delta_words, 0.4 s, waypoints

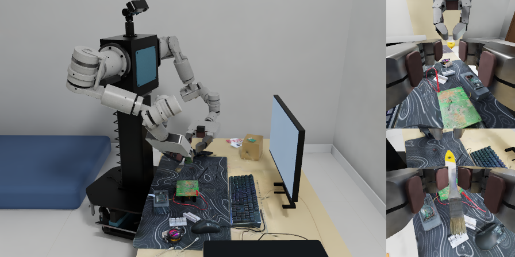R -42 709 1530, 26 67 69, 92 4 -38, 19. L -4 706 1658, -29 10 -95, -96 3 29, 41. Camera 962, 0 34 94, 100 0 0

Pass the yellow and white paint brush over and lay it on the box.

R right 9 up 7 away 19 tipaway 0 close 1 L right 0 close 1
